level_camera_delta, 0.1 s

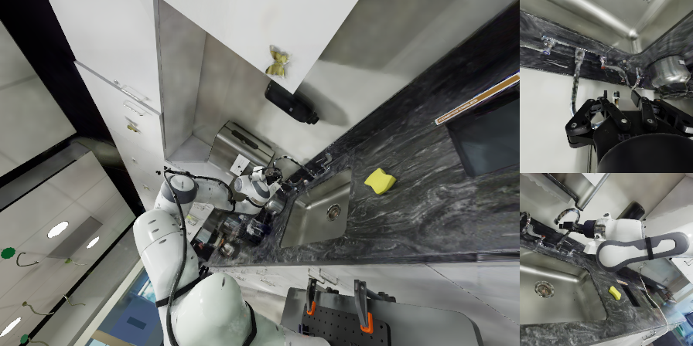R -184 261 1060, 24 62 75, -95 0 30, 58. Camera 477, -19 13 97, 55 84 0

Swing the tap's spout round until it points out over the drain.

R501501502
